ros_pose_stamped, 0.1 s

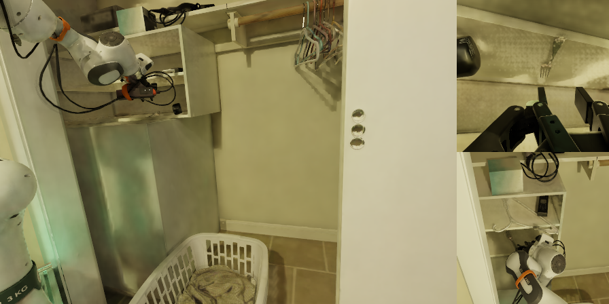R 553 391 908, 56 67 -50, -77 64 -1, 36. Camera 79 -605 859, 68 70 -22, 71 -70 -8
pose: {position: {x: 0.5534, y: 0.3913, z: 0.9078}, orientation: {x: -0.369, y: 0.783, z: 0.211, w: 0.455}}
gripper: {position: 0.0356}

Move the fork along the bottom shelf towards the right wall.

pose: {position: {x: 0.5562, y: 0.3929, z: 0.9074}, orientation: {x: -0.369, y: 0.783, z: 0.211, w: 0.455}}
gripper: {position: 0.0353}
